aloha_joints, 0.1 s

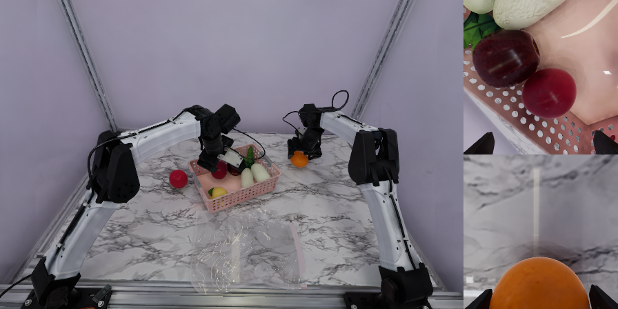R joints 11 144 131 -62 -2 11, 535 -288 39, 24 8 -97, 1 -100 -8, 82. L joints -44 139 134 -66 -13 78, 423 46 114, 41 -8 -91, -79 47 -39, 86. Camera -174 3 648, 76 -1 -65, 1 -100 2
[-0.762, 2.417, 2.346, -1.145, -0.227, 1.356, 0.93, 0.197, 2.521, 2.286, -1.084, -0.032, 0.201, 0.89]

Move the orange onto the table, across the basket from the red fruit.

[-0.742, 2.481, 2.305, -1.054, -0.215, 1.373, 0.94, 0.197, 2.518, 2.282, -1.089, -0.032, 0.201, 0.90]
